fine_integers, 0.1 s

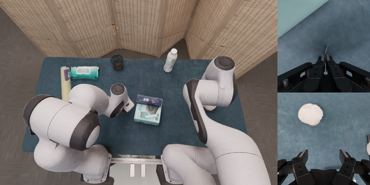R 316 -355 289, -2 -14 -99, -98 18 0, 66. L 321 94 26, 0 0 -100, -72 69 0, 2. Camera 28 -9 1103, 35 0 -94, 1 -100 1
31650,-35535,28940,19453,-23302,1383,6555,32086,9397,2564,12366,-28847,-63,229

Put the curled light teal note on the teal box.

31656,-35521,28954,19453,-23305,1379,6554,31933,9394,3844,12267,-28907,-61,19
